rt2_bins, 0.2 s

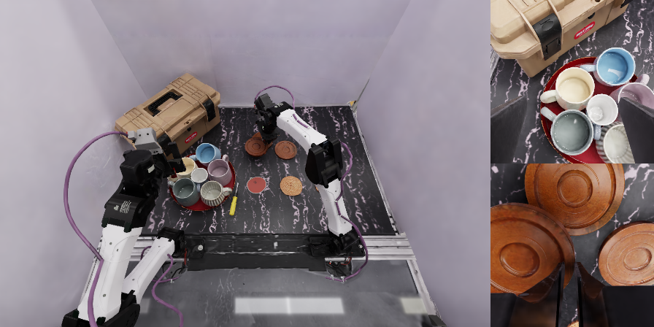R 454 -57 80, 35 13 -93, 33 -94 0, 12. L 235 304 287, 92 15 -36, 18 -98 5, 92. Camera -126 23 852, 51 2 -86, 0 -100 -3

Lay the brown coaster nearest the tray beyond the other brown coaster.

0 127 85 131 127 129 115 255 128 128 128 128 128 128 0
